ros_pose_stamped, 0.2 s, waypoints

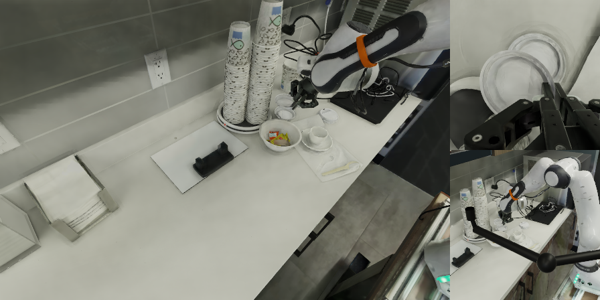R 650 -73 81, 33 0 -94, -94 1 -33, 8. Camera 269 607 620, 50 -43 -75, -63 -78 3
pose: {position: {x: 0.6495, y: -0.0732, z: 0.0808}, orientation: {x: -0.692, y: 0.702, z: -0.118, w: 0.119}}
gripper: {position: 0.0083}

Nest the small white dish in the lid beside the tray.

pose: {position: {x: 0.6493, y: -0.0742, z: 0.0796}, orientation: {x: -0.692, y: 0.702, z: -0.120, w: 0.120}}
gripper: {position: 0.0002}
